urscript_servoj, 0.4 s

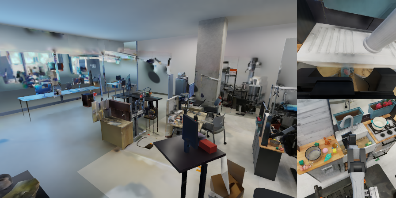R joints -21 183 129 12 -13 -22, 596 -208 85, 76 -6 -65, 4 -99 14, 57. Camera 1027 2990 1475, 56 -79 -25, -81 -58 0
servoj([-0.3709, 3.1938, 2.2547, 0.2099, -0.2196, -0.3821])
rq_move(59)

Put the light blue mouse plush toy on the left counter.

servoj([-0.3674, 3.2772, 2.4107, 0.1453, -0.2185, -0.3646])
rq_move(60)
